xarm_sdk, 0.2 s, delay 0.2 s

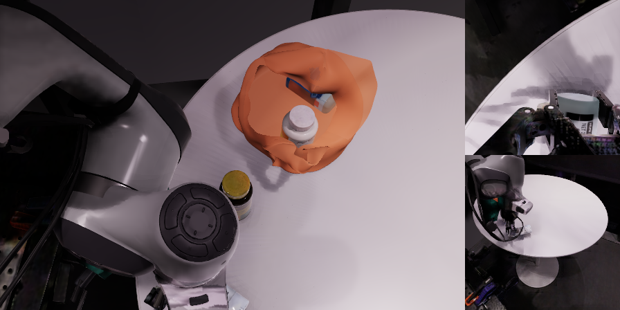R 405 18 26, -15 7 -99, 41 91 0, 43. Camera 505 -135 801, -5 41 -91, 99 13 0
arm.set_servo_cartesian([404.7, 18.5, 26.3, 179.9, -9.5, 156.0])
arm.set_gripper_position(417)

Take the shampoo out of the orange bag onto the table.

arm.set_servo_cartesian([404.8, 16.8, 15.9, 180.0, -8.8, 155.8])
arm.set_gripper_position(28)
